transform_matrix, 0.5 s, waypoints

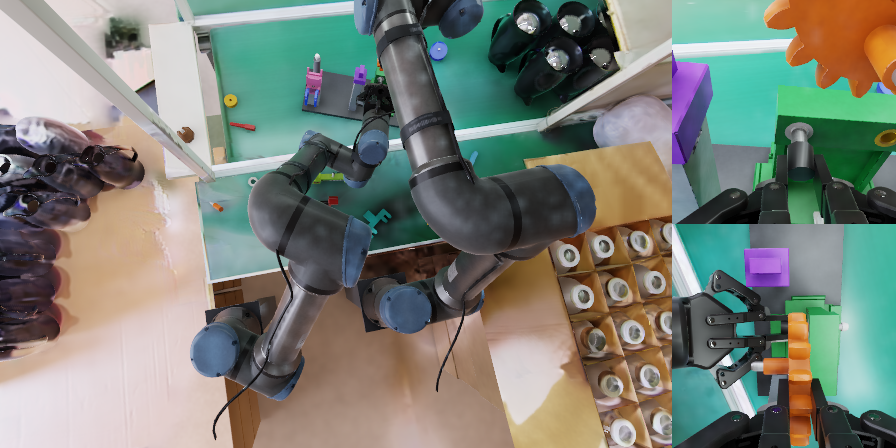R 664 -349 262, 0 0 -100, 95 -32 -1, 15. L 655 -325 110, 81 -33 -49, -31 -94 12, 19. Camera 140 -14 994, 13 -11 -99, -18 -98 8
right matrix: 0.323 0.946 -0.005 0.664 0.946 -0.323 0.005 -0.349 0.003 -0.006 -1.000 0.262; gripper: 0.015
left matrix: 0.498 -0.314 0.808 0.655 -0.057 -0.942 -0.331 -0.325 0.865 0.119 -0.487 0.110; gripper: 0.019

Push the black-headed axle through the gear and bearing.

right matrix: 0.324 0.946 -0.005 0.664 0.946 -0.324 0.005 -0.349 0.003 -0.007 -1.000 0.262; gripper: 0.000
left matrix: 0.504 -0.314 0.805 0.635 -0.058 -0.942 -0.331 -0.319 0.862 0.120 -0.493 0.111; gripper: 0.000
